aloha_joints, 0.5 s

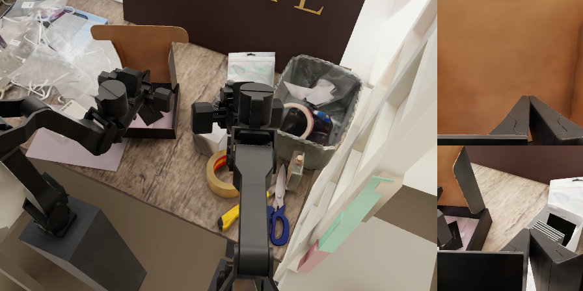R joints 18 67 47 -9 -16 1, 337 -69 219, 72 53 -45, 53 -84 -14, 0. L joints -17 92 23 60 -22 0, 400 180 134, 98 10 -15, 9 -99 -6, 0. Camera -137 -240 882, 47 19 -86, 38 -92 0
[-0.292, 1.599, 0.402, 1.041, -0.390, 0.004, 0.00, 0.314, 1.164, 0.817, -0.148, -0.281, 0.010, 0.00]

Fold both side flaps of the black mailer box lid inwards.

[-0.242, 1.559, 0.362, 1.039, -0.399, 0.003, 0.00, 0.314, 1.164, 0.817, -0.148, -0.281, 0.010, 0.00]
